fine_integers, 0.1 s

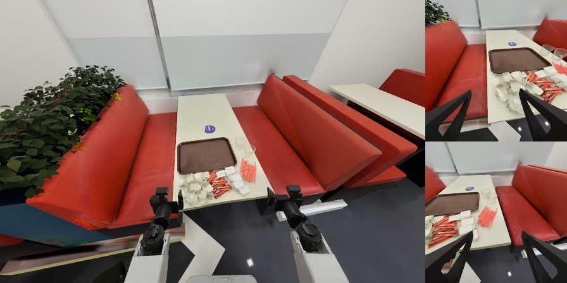R 454 -249 188, 95 0 -32, -1 -100 0, 89. L 452 255 174, 94 2 -35, 2 -100 -1, 89. Base. Camera 159 61 788, 72 -1 -70, -1 -100 0
45364,-24851,18800,-25514,119,-18325,8909,45221,25493,17442,-25690,-191,-17801,8907,0,0,0

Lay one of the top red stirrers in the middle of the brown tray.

45386,-24851,18825,-25515,124,-18337,8909,45221,25493,17442,-25684,-192,-17809,8907,1017,-96,14
